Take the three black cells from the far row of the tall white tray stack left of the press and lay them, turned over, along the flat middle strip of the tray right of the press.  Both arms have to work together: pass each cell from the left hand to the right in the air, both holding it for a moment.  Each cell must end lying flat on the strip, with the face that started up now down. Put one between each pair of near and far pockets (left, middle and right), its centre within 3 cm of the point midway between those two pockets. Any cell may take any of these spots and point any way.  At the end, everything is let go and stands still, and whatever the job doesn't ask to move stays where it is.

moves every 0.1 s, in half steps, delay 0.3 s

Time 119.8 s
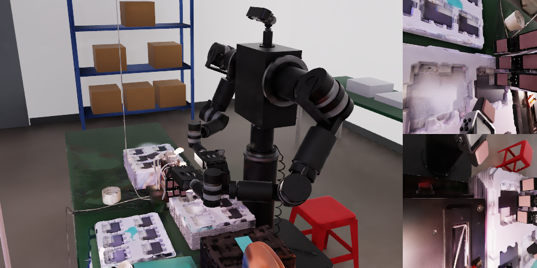C520 R527719686588537471459528413093e530680811 L489714648542549576591478464053e585670573

L507494505500488500500
L509496505500488500500
L509498503500488500500
L508498503500486500500
L508498503500486500500
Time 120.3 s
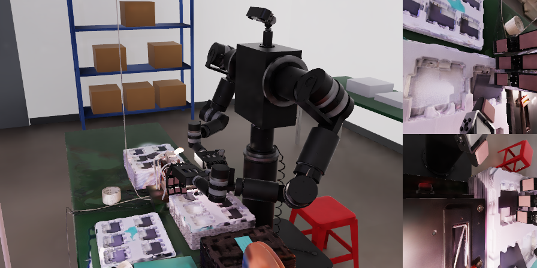C520 R527719686588537471459528413093e530680811 L490711649537549579593478470053e591672572

L509498503500486500500
L509498505500486500500
L505500504500492500500
hold
hold
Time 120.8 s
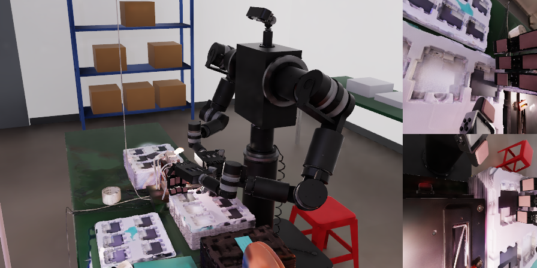C520 R527719686588537471459528413093e530680811 L492710650525549583596478484053e600674573

hold
L507494494496490499500
L513490488492480497500
L516492487491476501521
L516492487489474500520
L517496487490474498524
